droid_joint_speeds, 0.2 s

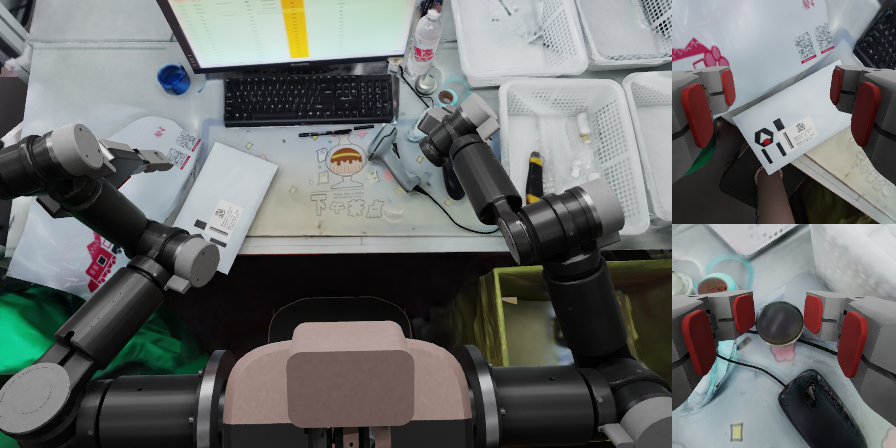R joints -147 -113 -94 56 -27 46 75, 616 -336 63, 50 -42 -76, -64 -77 -1, 46. L joints -153 -117 88 -107 41 147 -24, 430 411 197, 32 0 -95, 60 -77 21, 105. Camera 84 12 1121, 26 -1 -97, -2 -100 0

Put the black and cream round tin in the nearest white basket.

[0.02, -0.01, 0.02, -0.01, 0.00, 0.02, -0.02, 0.58, 0.00, 0.00, 0.00, 0.00, 0.00, 0.00, 0.00, 0.02]
